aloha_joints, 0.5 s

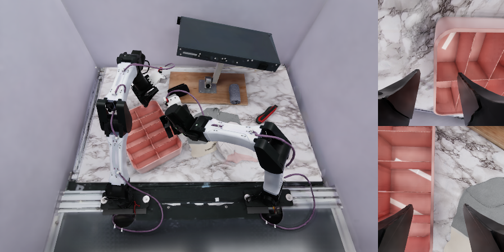R joints 59 108 80 -14 23 17, 303 92 127, 68 38 -63, 50 -86 2, 75. L joints -7 134 133 -83 15 52, 446 243 115, 5 -25 -97, -86 -51 9, 55. Camera -167 40 936, 49 -1 -87, -2 -100 0
[-0.116, 2.345, 2.314, -1.456, 0.261, 0.904, 0.61, 1.027, 1.883, 1.396, -0.246, 0.397, 0.299, 0.84]

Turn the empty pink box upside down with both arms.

[-0.115, 2.314, 2.166, -1.327, 0.264, 0.931, 0.45, 1.044, 1.927, 1.382, -0.190, 0.424, 0.322, 0.44]
